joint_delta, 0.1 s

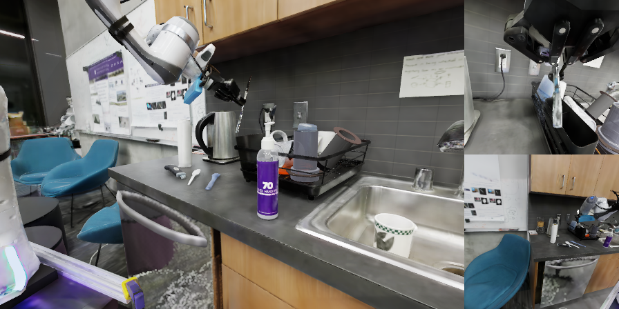R joints -12 -4 -13 -128 -86 160 84, 588 -290 268, 53 -62 -58, -64 -74 21, 12. Camera -172 -570 240, 90 38 -19, 38 -92 -3

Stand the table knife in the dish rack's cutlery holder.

R497512503533443473583488
